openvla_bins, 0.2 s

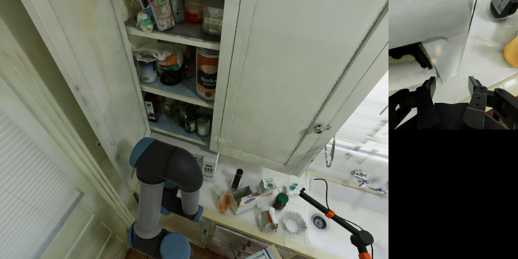R -24 334 1264, 32 32 89, 71 55 -44, 50. Camera 1322, 1 -65 -76

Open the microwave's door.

116 137 120 128 136 138 150
